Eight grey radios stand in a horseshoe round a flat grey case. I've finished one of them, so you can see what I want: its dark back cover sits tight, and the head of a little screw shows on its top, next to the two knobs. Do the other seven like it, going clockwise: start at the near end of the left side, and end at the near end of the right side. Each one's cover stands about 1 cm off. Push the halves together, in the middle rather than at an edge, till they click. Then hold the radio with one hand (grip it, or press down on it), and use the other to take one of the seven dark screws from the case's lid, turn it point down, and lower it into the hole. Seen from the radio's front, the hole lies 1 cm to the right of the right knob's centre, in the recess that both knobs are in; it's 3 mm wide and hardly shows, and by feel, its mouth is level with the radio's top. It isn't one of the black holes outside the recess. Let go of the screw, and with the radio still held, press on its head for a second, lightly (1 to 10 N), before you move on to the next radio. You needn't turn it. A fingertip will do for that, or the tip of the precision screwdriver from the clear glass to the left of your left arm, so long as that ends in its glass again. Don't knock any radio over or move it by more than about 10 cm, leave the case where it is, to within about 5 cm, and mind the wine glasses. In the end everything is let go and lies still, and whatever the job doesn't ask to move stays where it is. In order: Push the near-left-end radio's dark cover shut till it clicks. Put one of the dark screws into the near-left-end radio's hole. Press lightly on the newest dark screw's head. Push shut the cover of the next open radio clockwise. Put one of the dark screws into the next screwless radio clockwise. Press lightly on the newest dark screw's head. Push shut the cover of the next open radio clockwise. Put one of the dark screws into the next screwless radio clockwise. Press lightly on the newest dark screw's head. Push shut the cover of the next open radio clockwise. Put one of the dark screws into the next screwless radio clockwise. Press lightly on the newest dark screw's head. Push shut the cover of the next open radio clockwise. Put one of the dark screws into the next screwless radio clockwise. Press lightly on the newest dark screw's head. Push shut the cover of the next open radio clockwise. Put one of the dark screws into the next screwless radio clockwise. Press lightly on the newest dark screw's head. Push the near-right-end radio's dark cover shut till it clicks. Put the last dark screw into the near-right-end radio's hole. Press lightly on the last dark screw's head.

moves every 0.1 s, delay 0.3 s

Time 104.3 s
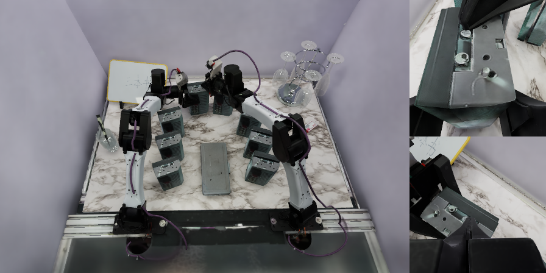C560 R494690428429525566568499573000 L494709428597512520521498402069

R508439497497501507500 L508474506509501500500
R516442494490502511500 L507467506509501500500
R521448489484504515500 L507455506510501500500
R524448488481506517500 L507443507511501499500
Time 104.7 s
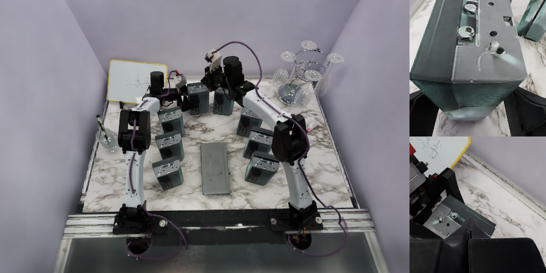C560 R494682429430529565568501573000 L492712427597514521522492403078

R526452486479507518540 L507429508512501499500
R523447483480507519540 L507418507513501499500
R515449485488504516540 L507424505513501499500
R509453487495502512540 L507433502513501499500
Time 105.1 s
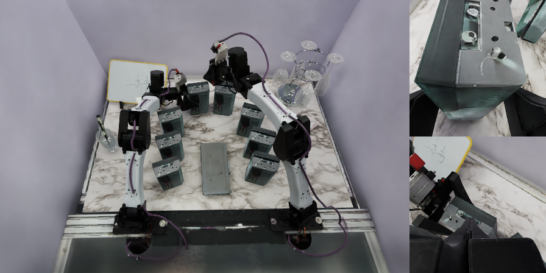C560 R498676427430535563571520568004 L492710427597515520522489403078

R509451486496502512540 L507432500512501499500
R511446485494503514526 L507427501512501499500
R512443487495504514505 L507426502512501499500
R516439486493505515500 L508423499509498501500
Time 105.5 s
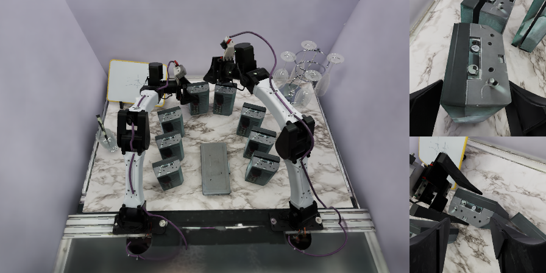C560 R502675425431541560572539557066 L492701429597514520522490403078

R518440484490506517500 L510426495504494503500
R518441481487506518500 L511431492500490505500
R518443480485507519500 L513433490499488507500
R517441479484507519500 L517438486499488507500
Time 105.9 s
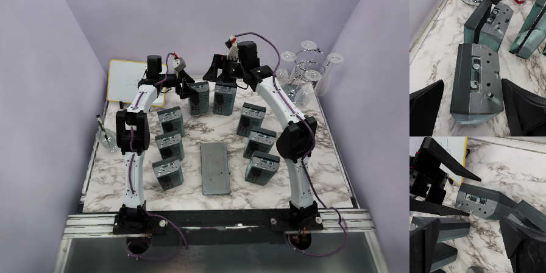C560 R504673423431544557572553546082 L492692430597515521523489403078

R515441479484507519500 L519444485498488508500
R514442478484507519500 L518452484497488508500
R514448479483507519500 L516456485497487509500
R514455480481507519500 L514460484497487509500
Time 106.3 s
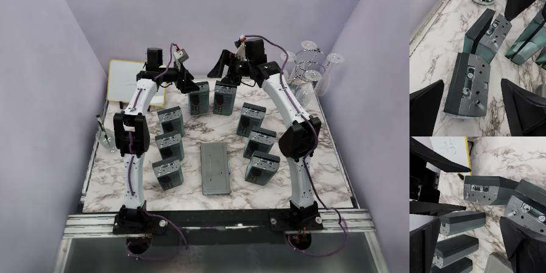C560 R509670421430549553568569526082 L493684428592525529534481408078

R514455480481507519500 L513461483498487509500
R514451481483507519500 L513460481499487509500
R513452482483506518500 L513460481499487509500
R513452482483506518500 L512461480500487509500
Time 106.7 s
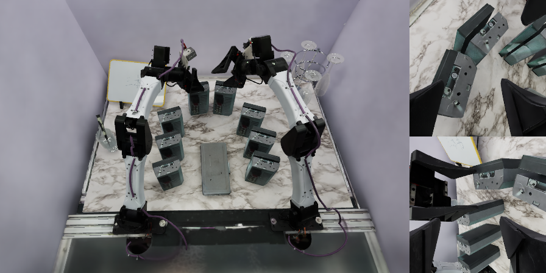C560 R513667418429551548559581501082 L496684424585539535547472416078

R512451483483506518500 L511462480500487509500
R512462486481506518500 L509466479499487509500
R512468487479506517500 L508468479499488509500
R511472491478506517500 L508471479499488509500
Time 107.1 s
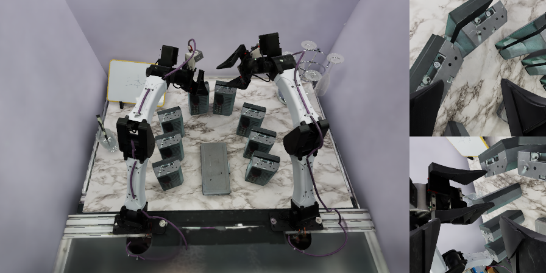C560 R516662415426552543547586478082 L499686419576553538559467427078

R511473492478506517500 L508472479499488508500
R511476495478506517500 L509473478499488508500
R512480495477506517500 L509474477500488508500
R513481499478506517500 L510477477500488509500
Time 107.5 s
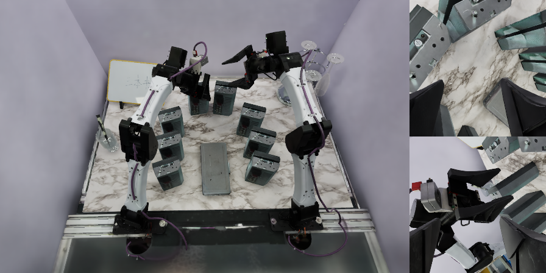C560 R520658414422551537533583455082 L499689412564567537571465439078

R513483502478506517500 L511480477499488509500
R515489505478506517500 L511486476498488510500
R516493508478506517500 L512491476497488510500
R517497511478508515500 L513494477497488510500
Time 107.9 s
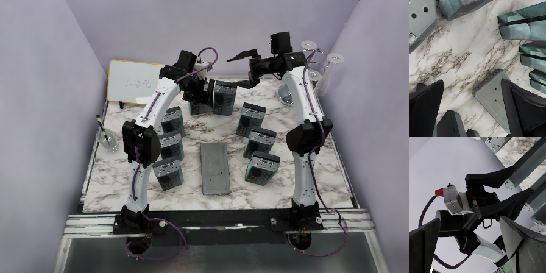C560 R523658415419550531519572433082 L500693404552578534581467451078

R518502514478509513500 L514498477497488510500
R519511518479512509500 L515503477496489510500
R520517519479514505500 L515508478496489510500
R521520518479514505500 L515515478495489511460
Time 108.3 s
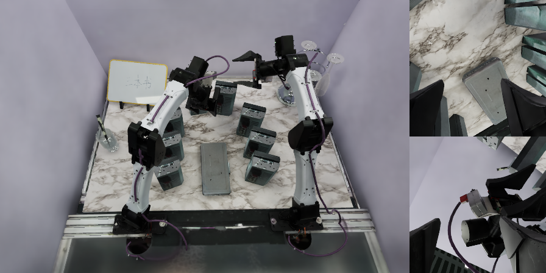C560 R528662419416548527504554416082 L502698394538588529589473464078

R523521519480514505500 L515521478494489511460
R518514514486511504500 L512517485496491509460
R519518510488511499500 L511517486496492508477
R519521505489511494500 L510517486496492508482
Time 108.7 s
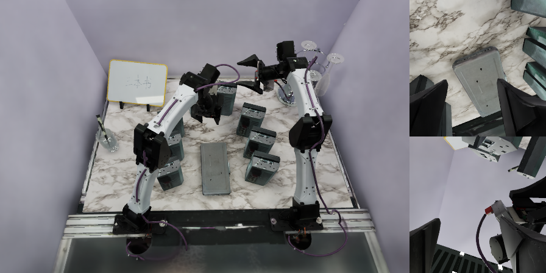C560 R533672424418551526491532406082 L505702385526594523595480475054

R516516502492509493500 L510512489498493507492
R519518498492507491500 L512512488498495506500
R521520494493506490500 L512512487499496506500
R523528491491505489500 L512511487499496506500
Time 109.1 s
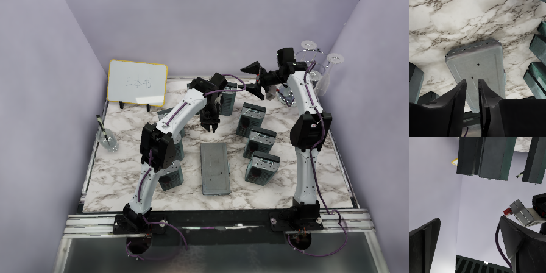C560 R538683427421557524481516403082 L506710379515598515598487485018

R520525491493504490500 L511508490500497505500
R511521493496500493500 L510508491500497504500
R503519496500497496500 L509507493500497504500
R498521496500495498500 L508505494501497503500
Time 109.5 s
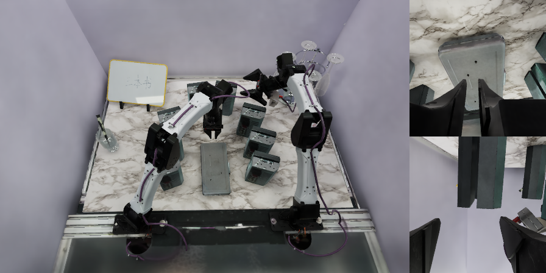C560 R542694426429567521477506403082 L507714374508599509599493491018

R496524496499495499500 L508504495501498503500
R495519498501495499500 L509503496502499502500
R496510498502496499500 L508504499502500502500
R496502499503496500500 L507506501502501502500
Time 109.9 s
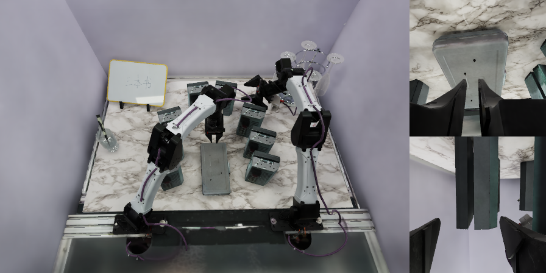C560 R544702425432571517478502403082 L507718371504600504600496496018

R496499499503497500500 L505507503502501502500
R495499499503497500500 L505507504503501502500
R494498499503497501500 L505504505503501501500
R494497499503497501500 L505503505504502501500
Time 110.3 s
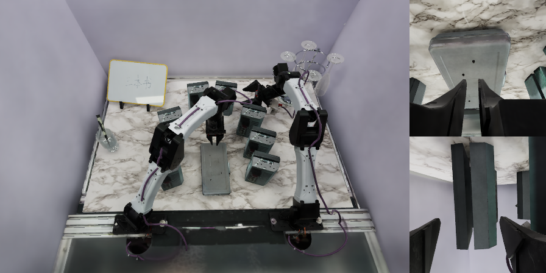C560 R544709424432572513479499402082 L507720369501600502600499498018

R495497499503497501500 L505503506504502501500
R495497499503498501500 L504503506504502501500
R496495499503498501500 L504502506504502501500
R496494499503498501500 L504501506504502500500
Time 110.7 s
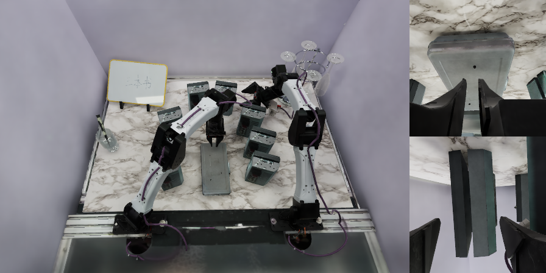C560 R543712424432573512480497402082 L507723369500600499600500498018

R496492499503498501500 L505499506504502500500
R496492500503498501500 L505498506504502500500
R497491500503498501500 L505498506504502500500
R497491500503498501500 L506497506505502500500
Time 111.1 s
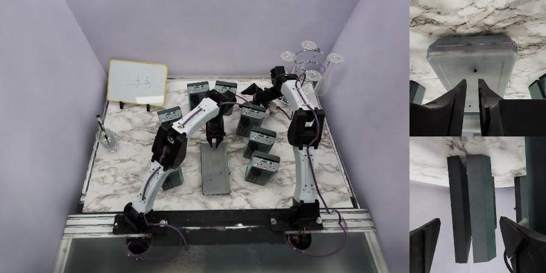C560 R543714424432573511481496402082 L507725369499600498600501498018

R497488500504498501500 L507494507506502499500
R497486500504498501500 L506493507506502499500
R497485500504498501500 L505494506505501498500
R498486501504499501500 L504496503503501499500
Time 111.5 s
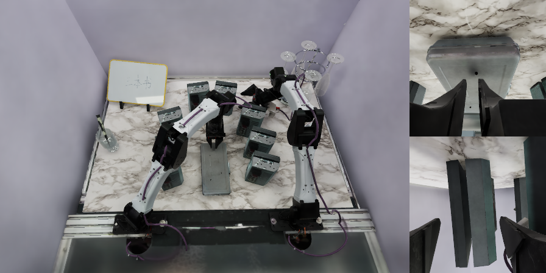C560 R543715423432573510481495402082 L506726369497600498600503498018

R498486501504499501500 L504497501
R499488500 L504497501
R499488500 L503497501
R499488500 L502499501
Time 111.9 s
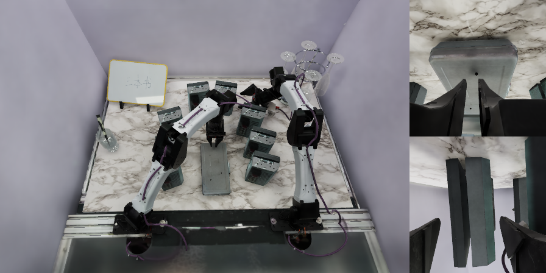C560 R542715423432573510482497402082 L507725370497600500600503498018

R499489501
R499490500
R500493500
hold
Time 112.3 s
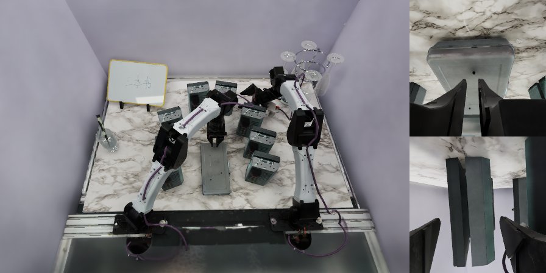C560 R542714423432573510482498402082 L507725370497600501600503497018

R500504499
R500506499
R500507499
R500505499
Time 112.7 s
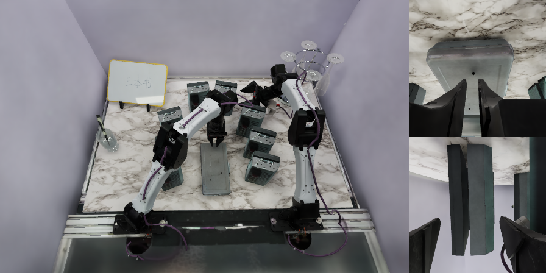C560 R542710424432572512483501402082 L508725370498600501600503497018

R500505500
R500504500
R500504500
R500503500
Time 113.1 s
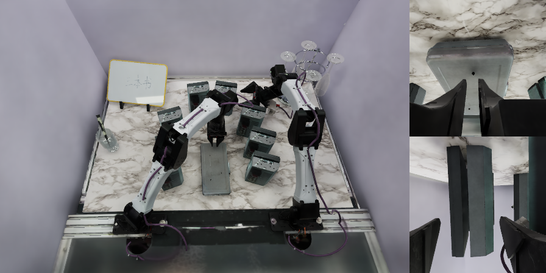C560 R542711424432572512483500402082 L508725370498600501600502497018

R500503500
R497504502
R493505504499501500500
R490505504
R488505506
R489506506
R491507507
R492508508499503499500
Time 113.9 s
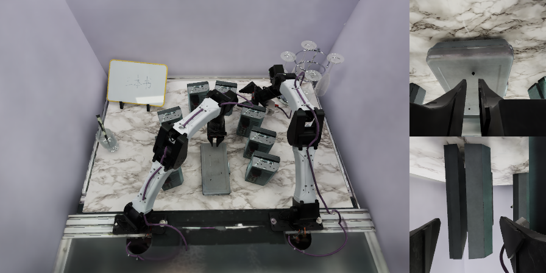C560 R540711423431572512484500401082 L508725370498600501600502497018

R492508509499503499500
R490509509499503499500
R490510510499503498500
R488512511499503498500 L500501500
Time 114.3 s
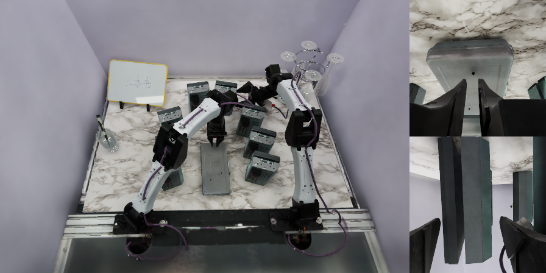C560 R536710423431571511484500401082 L508725370498600501600502497018

R488514511498503498500 L500503501
R492515510498503498500 L500503501
R493515509498503498500 L500505500
R495514508498503497500 L500506499
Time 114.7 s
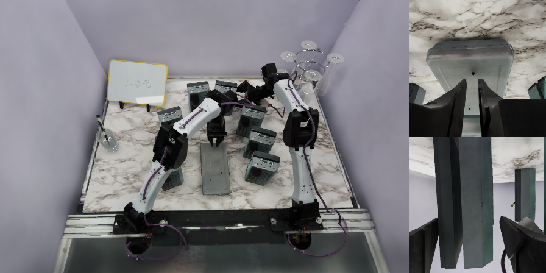C560 R532709424430571512484500401082 L508725370498600502600502497018

R495513509499503497500 L499507499
R494513509499502497500 L498507498
R493514508498502498500 L497508498
R495514507498503498500 L497508497
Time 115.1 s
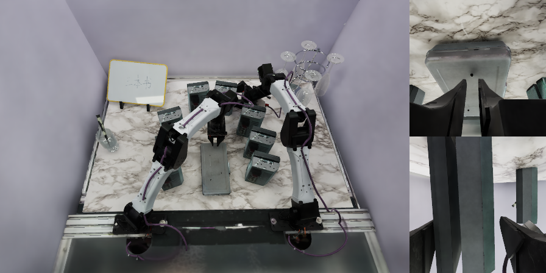C560 R529710425430571511484500401082 L508725371499600503600501497018

R497515505497502498500 L497507497
R498514504498502498500 L497507496
R500514505498502497500 L497507496
R501514505498502497500 L496507496
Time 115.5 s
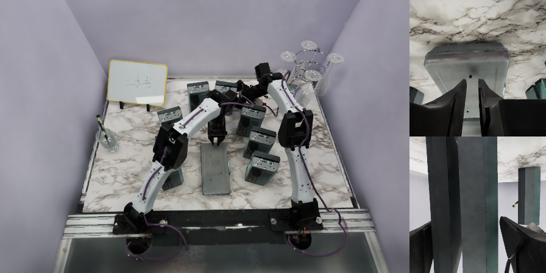C560 R526710425430570512484501401082 L509725371499600503600501497018

R502514505498502497500 L497506496
R502514505498502497500 L498504497
R502515504497502497500
R503515504497502497500
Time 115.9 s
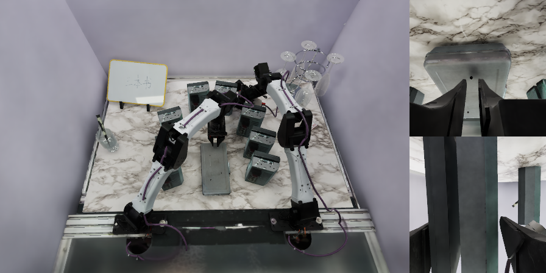C560 R525710426430570512484501401082 L508726371498600502600502497018

R502514503497502498500
R502510500497502498500
R501503500
hold
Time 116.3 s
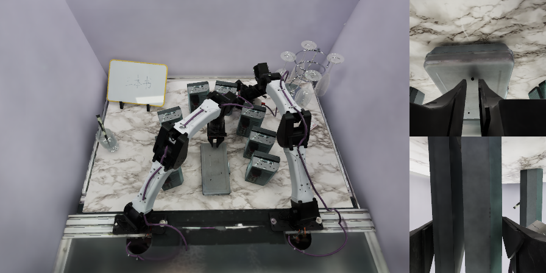C560 R525712427431571512484501401082 L508727370498600502600502497018

hold
hold
R500498499
R500498499
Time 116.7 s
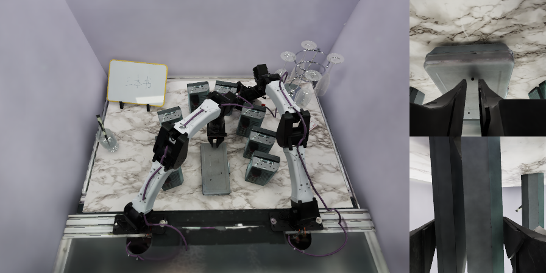C560 R526714427432573512482499402082 L508727370498600502600502497018

hold
R500498499
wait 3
R500498499
R500498499
R500497500
R500496500
R500494501
R499494501
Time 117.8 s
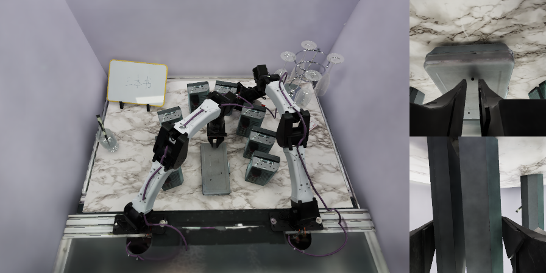C560 R526715426432573511482498402082 L508727370498600501600502497018

R499495501502500501466 L500501500
R500497501502500501466 L500502500
R500497501502500501476 L500503500
R500497502502500501489 L500503501
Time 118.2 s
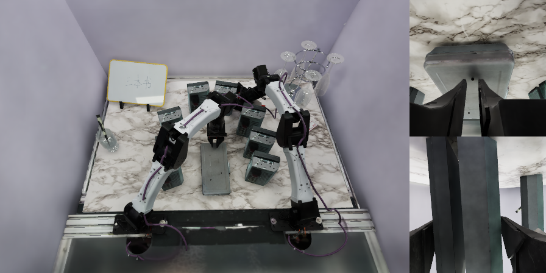C560 R526716426432573510482497402077 L508727370498600501600502497018

R500497502502500501489 L501503502
R500497502502500501489 L501503502
R499497502 L502504502
R499497502 L501506501
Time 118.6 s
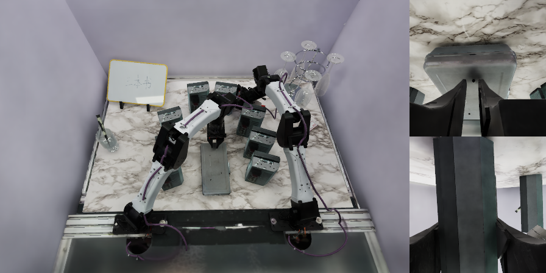C560 R526715426432573511482498402060 L507728370497600501600503497018

R500497503 L501504501
R500497503 L501503502
R499497502 L501503502
R499497502 L501503502
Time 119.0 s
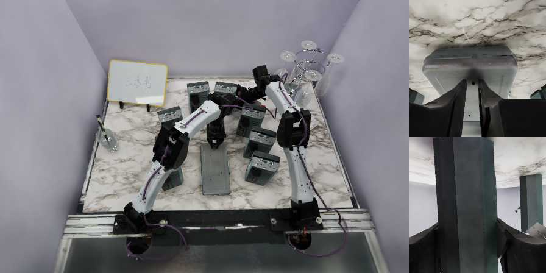C560 R526715426432573511482498402060 L507729370497600501600503497018

R499497502 L502503501
R499497502 L502503501
R499497502 L501503501
R499497502 L501503502
R500497502 L501503502
R499497502 L501503501
R499497502 L501503501
R499497502 L501503501
R499497501 L501503502
R500498499 L501503501
R499498498 L501503501
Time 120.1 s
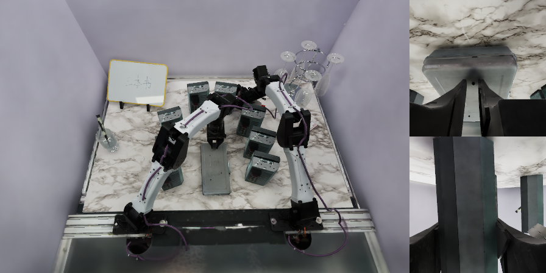C560 R526715426432573512482499402060 L507729370498600501600502497018

R500498498 L501503501
R499498498 L501503501
R500499498 L501503501
R499499498 L501502501
R499499498 L501502501
R499498498 L501495502
R500499499 L501488503
R500498499 L501488503
R499498500 L501489501
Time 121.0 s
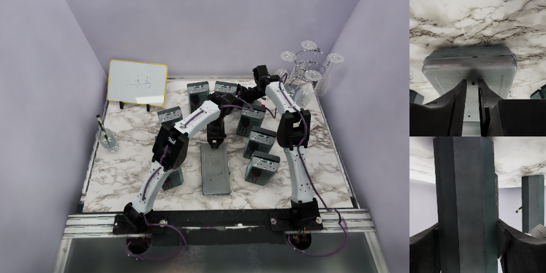C560 R526715427432572512482500402060 L507729370498600501600502497018

R499498500 L497493497
R499498500 L496495494497501502500
R499498500 L495495495497500502500
R499498500 L495495494497500502500
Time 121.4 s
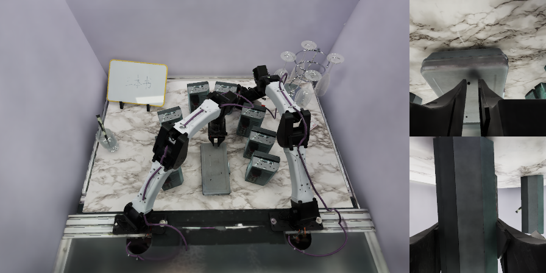C560 R526715426432573512482499402060 L509728372500600504600500497018

R499498500 L495495494497500503500
R500498500 L495497494497501503500
R500498500 L496498495498501502500
R500498500 L496500496
L498500497
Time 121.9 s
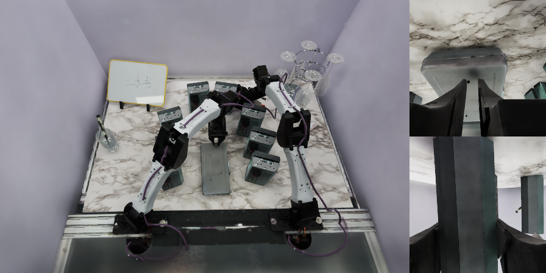C560 R526715426432573512482499402060 L509727372500600504600500497018

L498501499
L499501499
hold
hold
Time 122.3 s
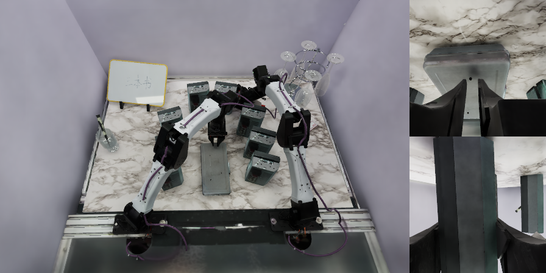C560 R526715426432572511482499402060 L509726371499600503600501497018

hold
L501498501
L501497501
L500497500
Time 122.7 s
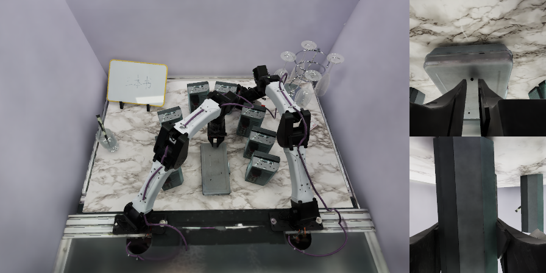C560 R526715426432572511482499402060 L508727371498600501600502497018

L500497500
L500499501
L500500502
L500501503
L501502503
L502500504
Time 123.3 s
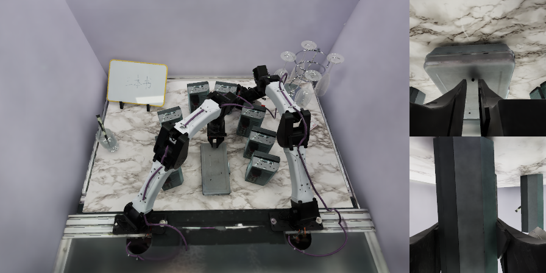C560 R526715426432572511482499402060 L508728370497600501600503497018

L503500505
L503502505
L503503505
L503503505
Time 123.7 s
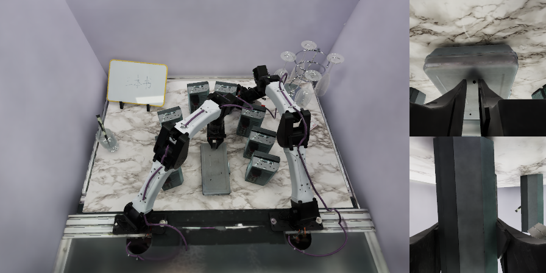C560 R526715426432572511482499402060 L507729370496600500600504496018

L503503505
L503503505
L503502505
L503502505
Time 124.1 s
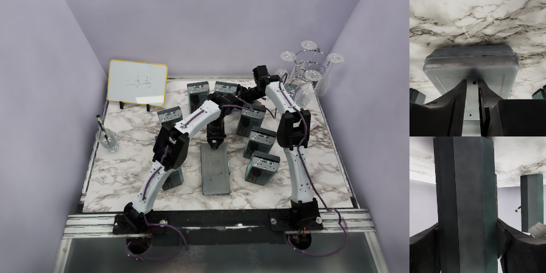C560 R526715426432572511482499402060 L507729369497600500600503496018

L503502505
L503502504
L503502504
L502502504
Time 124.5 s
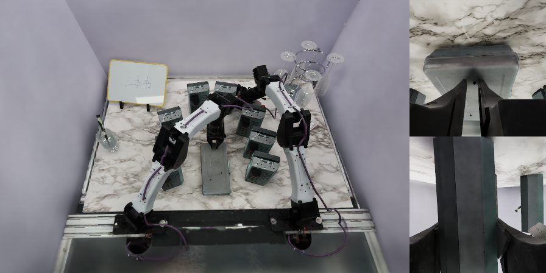C560 R526715426432572511482499402060 L507729370497600500600503496018

L502502504
L501502503
L501502503
L500502503
L500502503
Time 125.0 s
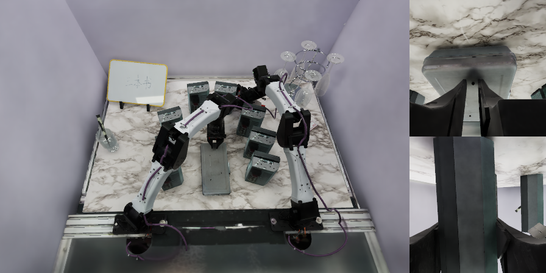C560 R526715426432572511482499402060 L508729370498600501600502496018

L500502502
L500502502
L500502502
L500502502
L500502502
L500502502
L500502502
L500502502
L500502502
L500502502
L500502502500499501495
L500502502500499501495
L499501501500499501494
L498501501500499502495
L497501500500499502495
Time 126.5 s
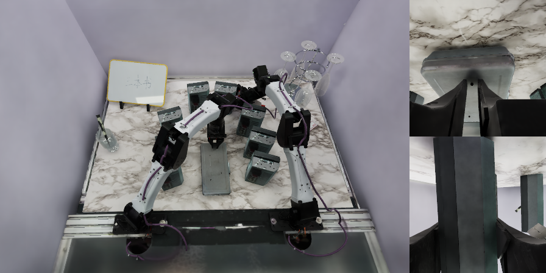C560 R526715426432572511482499402060 L508729370499600501600501496015

L497501499499500502495
L496501497498500502495
L496502496498500502500
L495501495498500502500
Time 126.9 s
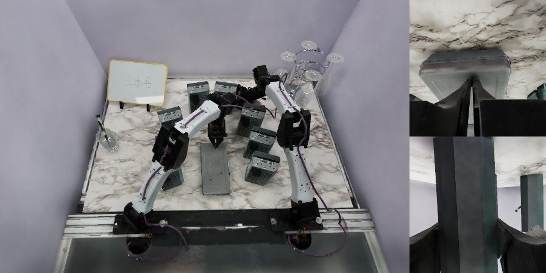C560 R526715426432572511482499402060 L509729371500600503600500497006

L495502495498500502500
L495502495498500502500
L495502495498500502500
L495502495498500502500
L495502495498500502500
L496502495498500502500
L498497497498500501507
L500492499498500500507
L500490498498500500517
L502489497499501499514
